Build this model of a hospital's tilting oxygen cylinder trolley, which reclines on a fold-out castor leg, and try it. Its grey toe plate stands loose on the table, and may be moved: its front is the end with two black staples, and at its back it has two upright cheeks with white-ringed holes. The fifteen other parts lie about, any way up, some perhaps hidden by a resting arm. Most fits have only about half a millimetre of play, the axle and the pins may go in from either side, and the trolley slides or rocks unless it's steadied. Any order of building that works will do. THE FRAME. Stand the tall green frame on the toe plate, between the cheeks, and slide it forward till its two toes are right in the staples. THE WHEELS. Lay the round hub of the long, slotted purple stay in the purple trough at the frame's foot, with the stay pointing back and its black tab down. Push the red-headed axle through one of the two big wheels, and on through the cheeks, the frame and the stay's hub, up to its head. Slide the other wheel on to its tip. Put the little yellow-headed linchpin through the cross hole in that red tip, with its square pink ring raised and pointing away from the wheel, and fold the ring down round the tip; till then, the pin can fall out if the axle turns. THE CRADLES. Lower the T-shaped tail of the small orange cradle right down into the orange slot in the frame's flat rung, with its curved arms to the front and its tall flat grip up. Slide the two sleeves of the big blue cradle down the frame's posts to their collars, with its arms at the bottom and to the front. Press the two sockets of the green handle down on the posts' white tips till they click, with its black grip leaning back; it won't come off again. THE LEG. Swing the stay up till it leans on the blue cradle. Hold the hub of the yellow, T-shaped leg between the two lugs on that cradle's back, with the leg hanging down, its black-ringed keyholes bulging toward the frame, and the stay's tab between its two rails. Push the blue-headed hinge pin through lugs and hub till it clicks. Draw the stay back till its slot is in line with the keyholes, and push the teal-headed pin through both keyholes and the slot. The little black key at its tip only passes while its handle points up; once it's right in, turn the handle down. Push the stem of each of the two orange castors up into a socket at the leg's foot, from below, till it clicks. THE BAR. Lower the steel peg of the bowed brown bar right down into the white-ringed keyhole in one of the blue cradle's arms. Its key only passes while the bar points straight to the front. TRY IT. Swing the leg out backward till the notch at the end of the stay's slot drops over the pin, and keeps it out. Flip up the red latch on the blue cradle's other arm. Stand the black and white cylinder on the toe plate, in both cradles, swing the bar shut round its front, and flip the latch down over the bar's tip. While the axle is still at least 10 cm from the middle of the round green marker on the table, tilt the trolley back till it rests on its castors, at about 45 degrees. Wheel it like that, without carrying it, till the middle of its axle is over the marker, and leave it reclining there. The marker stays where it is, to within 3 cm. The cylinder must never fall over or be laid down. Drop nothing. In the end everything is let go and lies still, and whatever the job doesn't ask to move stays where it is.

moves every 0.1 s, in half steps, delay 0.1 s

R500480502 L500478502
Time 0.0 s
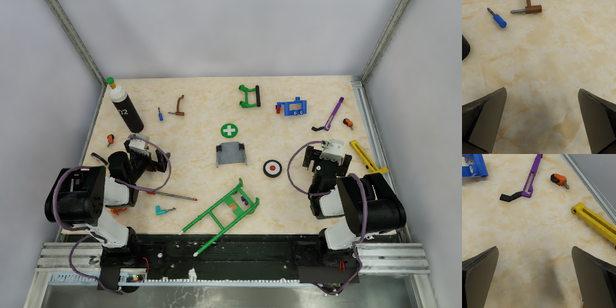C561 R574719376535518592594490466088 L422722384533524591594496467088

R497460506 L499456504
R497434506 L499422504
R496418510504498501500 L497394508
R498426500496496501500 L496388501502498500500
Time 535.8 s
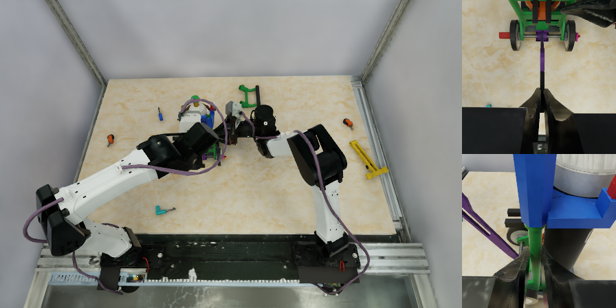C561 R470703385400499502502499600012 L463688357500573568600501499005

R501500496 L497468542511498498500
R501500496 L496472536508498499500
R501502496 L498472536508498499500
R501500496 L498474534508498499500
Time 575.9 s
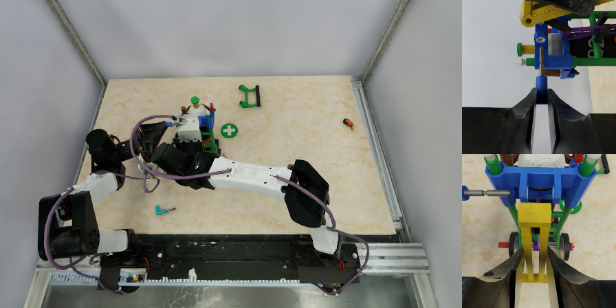C561 R461687369497537593600501503024 L442678378593500538500600500014

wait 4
R502500500
R504500501
R504500501
R506500501
R506500499
R506500499
R504500499
R504500499
R504500499
R504500499
R504498501
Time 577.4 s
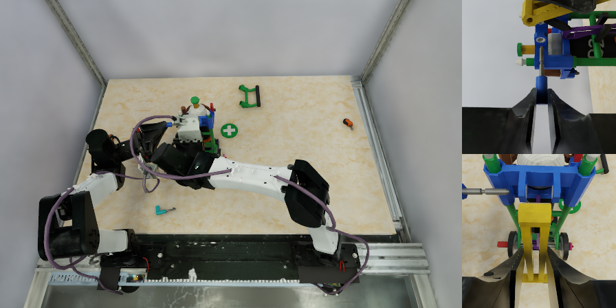C561 R462688369498537593600500503024 L442678378593500538500600500014

R504496501
R502492500
R502492500
R500490500
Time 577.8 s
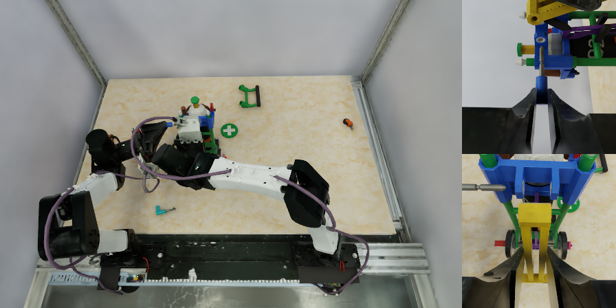C561 R462689368498538593600499502024 L442678378593500538500600500014

R500490500
R500490500
R500492500
R500494500
hold
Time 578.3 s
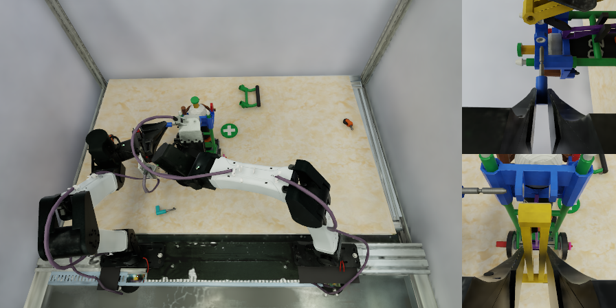C561 R462688369498537593600500502024 L442678378593500538500600500014

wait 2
R500502502
R499502504
R499502506
R499502508
R498502510
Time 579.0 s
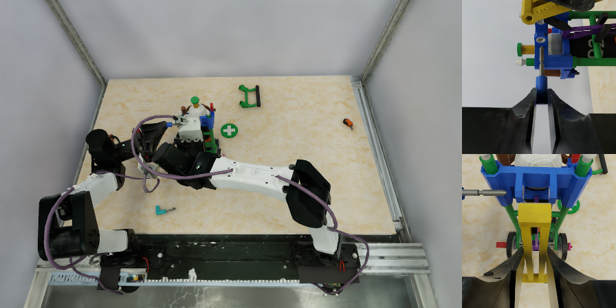C561 R463687369498537593600500502024 L442678378593500538500600500014

R498502510
R496502510
R494504509
R493504507
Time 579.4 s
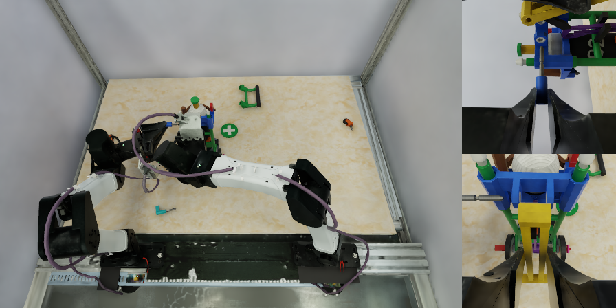C561 R463687370498537593600500502024 L442678378593500538500600500014

R493504505
R493504503
R494504501
R494504501
R492504501
R494504501
R493504503
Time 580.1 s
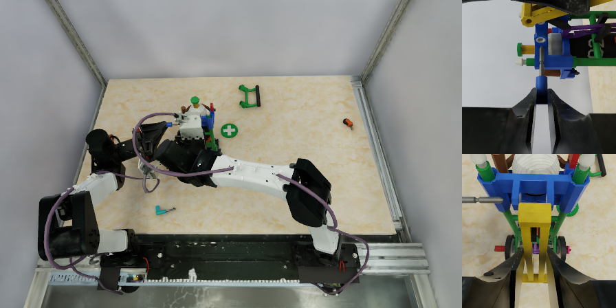C561 R463687371498537593600500502024 L442678378593500538500600500014

R494504501
R496502501
R496502501
R496504501
R496504501
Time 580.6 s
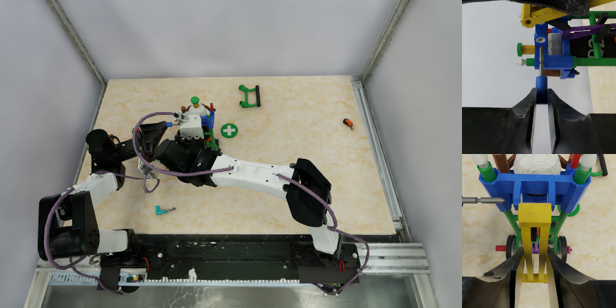C561 R463687371497537593600501503024 L442678378593500538500600500014

R498506502
R498508502
R500510500
R500508500
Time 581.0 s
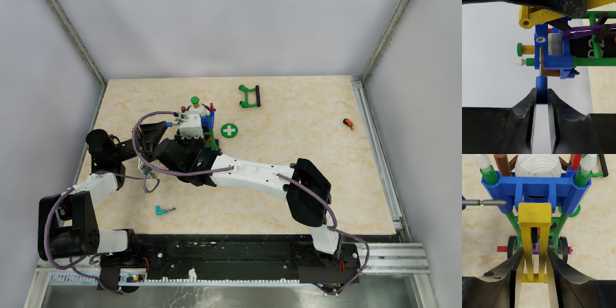C561 R462687371497537593600501503024 L442678378593500538500600500014

R500506500
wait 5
R502502502
R501504504500502500490
R503506509
R503508509500504500490
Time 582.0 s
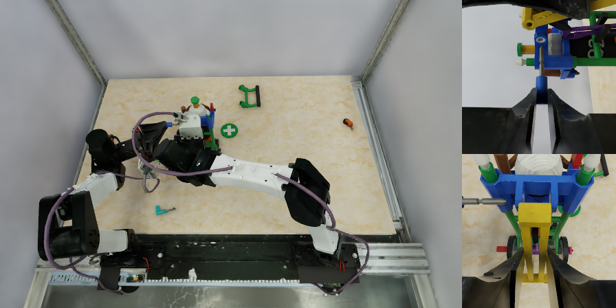C561 R462688371498537593600500502024 L442678378593500538500600500014

R501506508
R501504508
R499500506
R499496506
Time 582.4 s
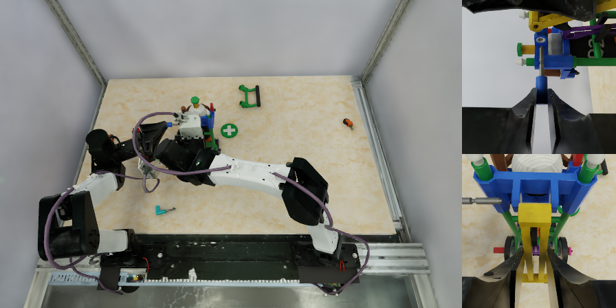C561 R463689372499537593600500501024 L442678378593500538500600500014

R499494504
R500496502
R500496502
hold
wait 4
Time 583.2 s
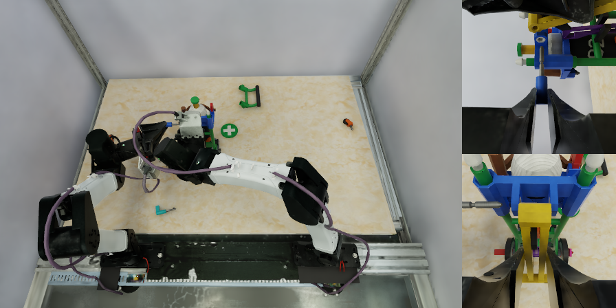C561 R462689373499537593600500501024 L442678378593500538500600500014

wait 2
R500502502 L504500501
R499502504 L506498501
R501504508 L506498503500502500490
R500506510 L508498503500502502490
R500508510 L508498503
R500510510 L510496502
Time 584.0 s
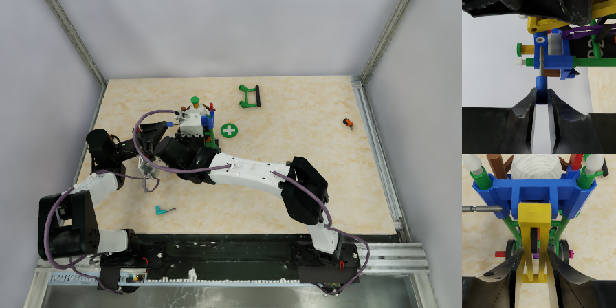C561 R462689374499537593600502500024 L442678378593500537500600500014

R501510508 L508498501
R501512508 L506498501
R501514508 L502496502
R500514510 L502494502
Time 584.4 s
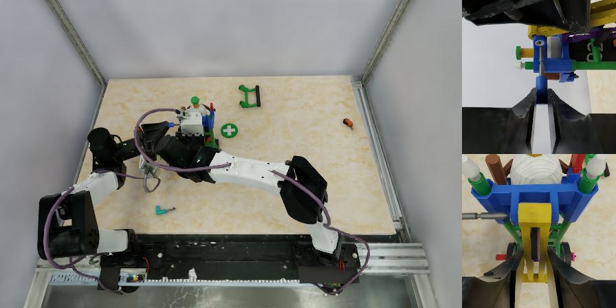C561 R462689375499536593600503500024 L443678378593501536500600499014

R501514506499498496490 L502494502
R502512502499498496490 L502494502
R500510500499496496490 L500494502
R502508498499496496490 L500494502
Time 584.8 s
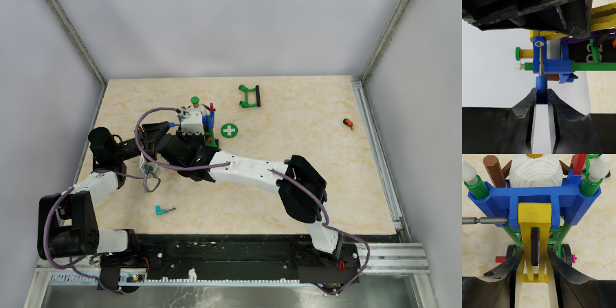C561 R462690376500536593600503499024 L444678378593501536499600499014

R502508498497498493490 L500494500
R503510496497498495490 L500494500
R503510496
R503510496
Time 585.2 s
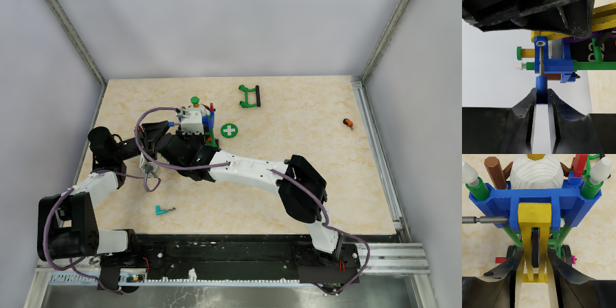C561 R462690377499536593600503500024 L444677378593501537499600500014

R503510496
R503508496
R503508496
R502506498
